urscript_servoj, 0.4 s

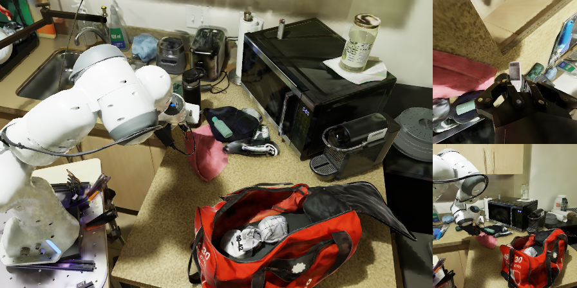R joints -20 50 53 -135 18 190 -30, 452 388 92, 9 61 -79, -49 72 50, 33. Camera 319 -641 1059, 19 65 -73, 96 -28 0
servoj([-0.3428, 0.8725, 0.9273, -2.3490, 0.3223, 3.3105, -0.5319])
rq_move(160)

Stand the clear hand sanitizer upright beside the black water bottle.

servoj([-0.3937, 1.1128, 0.9549, -2.3558, 0.0184, 3.4932, -0.7913])
rq_move(255)
